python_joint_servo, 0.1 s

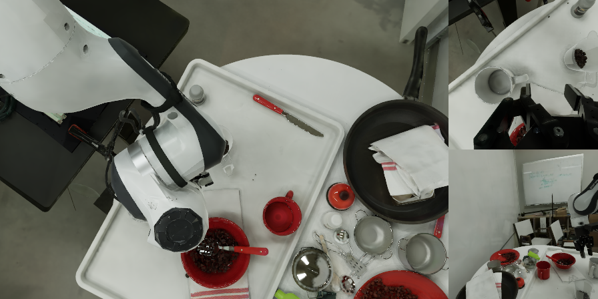R joints -10 12 -3 -135 10 129 10, 427 -78 172, -24 18 -95, 51 86 3, 52. Camera 561 -108 1120, -10 15 -98, 82 57 0
arm.servo_j([-0.182, 0.203, -0.053, -2.354, 0.179, 2.255, 0.173])
arm.gripper.move(0.052)

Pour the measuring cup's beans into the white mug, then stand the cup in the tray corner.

arm.servo_j([-0.150, 0.354, -0.029, -2.189, 0.192, 2.153, 0.252])
